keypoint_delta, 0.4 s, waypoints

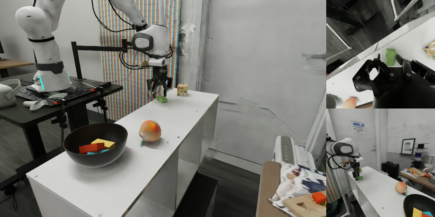R -18 312 917, -2 100 0, 87 2 48, 62. Camera 339, 0 39 92, 100 -1 0

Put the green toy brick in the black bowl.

R510509496544502521468499480
